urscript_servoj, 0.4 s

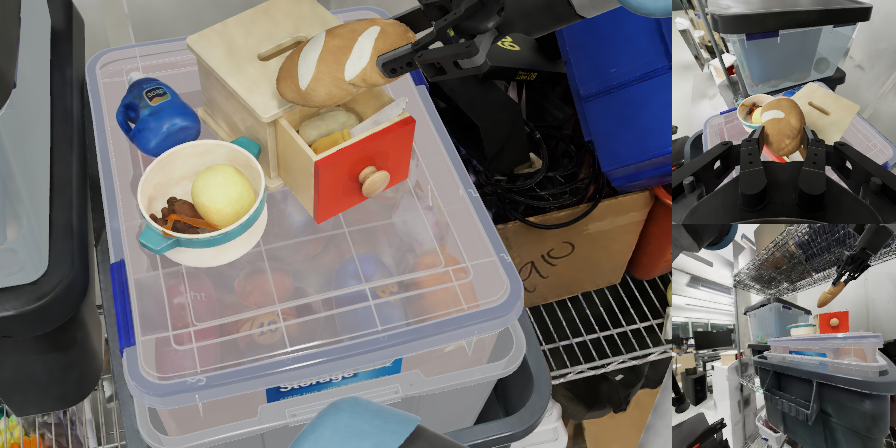R joints -219 -53 32 -48 -39 -117, 719 -161 462, 31 75 -58, 93 -38 0, 43. Camera 128 4 968, 62 -11 -78, -18 -98 0
servoj([-3.8225, -0.9232, 0.5663, -0.8347, -0.6789, -2.0480])
rq_move(127)

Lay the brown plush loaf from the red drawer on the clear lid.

servoj([-3.8667, -1.0357, 0.7200, -0.6866, -0.5043, -2.2005])
rq_move(246)
